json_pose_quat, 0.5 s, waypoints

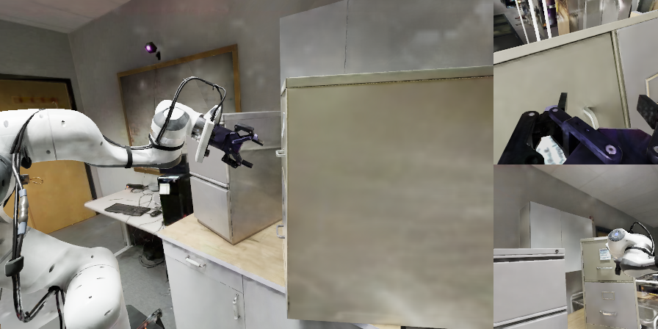R 437 -220 549, 40 -79 -46, 4 51 -86, 87. Camera -176 -584 695, 81 54 -24, 55 -84 -5
{"arm": {"position": [0.437, -0.220, 0.549], "rotation": [0.186, -0.085, 0.850, -0.485], "gripper": 0.087}}

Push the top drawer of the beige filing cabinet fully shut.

{"done": true}
